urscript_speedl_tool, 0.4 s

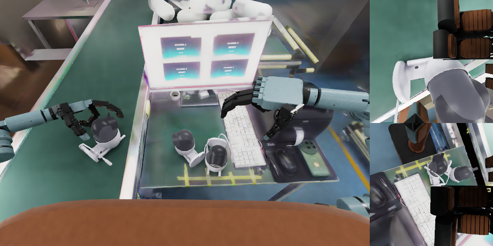R 202 421 327, 1 99 -17, 68 -13 -72, 123, tips -78 -50 122, -114 -187 106, -91 -203 100, -14 -81 60, 5 -91 51. L -313 503 370, 37 69 -62, 55 37 75, 121, tips -78 55 118, -108 192 103, -82 203 100, -12 82 61, 8 91 52. Base. Camera 692, -1 79 62, 100 1 0

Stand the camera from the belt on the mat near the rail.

speedl(in_tool([0.000, 0.000, 0.000, 0.00, 0.00, 0.00]), a=5) # right
rq_move(39) # right
set_thumb([0.000, 0.000, 0.000]) # right
set_index([0.000, 0.000, 0.000]) # right
set_middle([0.000, 0.000, 0.000]) # right
set_ring([0.000, 0.000, 0.000]) # right
set_little([0.000, 0.000, 0.000]) # right
speedl(in_tool([-0.010, -0.007, -0.072, -0.01, 0.01, -0.01]), a=5) # left
rq_move(40) # left
set_thumb([0.000, 0.000, 0.000]) # left
set_index([-0.001, 0.002, -0.001]) # left
set_middle([-0.001, 0.002, -0.001]) # left
set_ring([0.000, 0.000, 0.000]) # left
set_little([0.000, 0.000, 0.000]) # left
set_base([0.000, 0.000, 0.000])
